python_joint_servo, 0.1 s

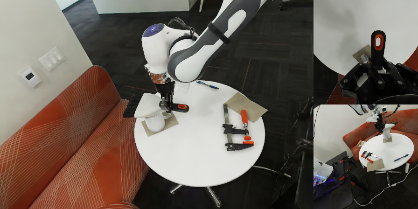R joints -10 50 26 -90 -28 133 10, 680 141 143, 0 -1 -100, -28 96 -1, 36. Camera 364 535 703, 49 -50 -72, -83 -53 -19
arm.servo_j([-0.180, 0.870, 0.462, -1.563, -0.484, 2.329, 0.172])
arm.gripper.move(0.036)

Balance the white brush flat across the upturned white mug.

arm.servo_j([-0.179, 0.870, 0.462, -1.564, -0.484, 2.329, 0.172])
arm.gripper.move(0.066)
